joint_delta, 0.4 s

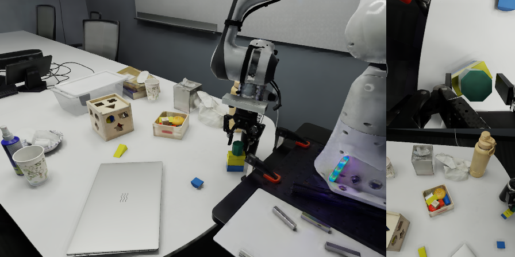R joints -24 28 17 -154 58 171 11, 314 -20 110, -6 30 -95, 98 20 0, 59. Camera -13 594 599, 56 -64 -53, -75 -67 1

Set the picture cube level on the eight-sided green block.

R506500496502495494510499
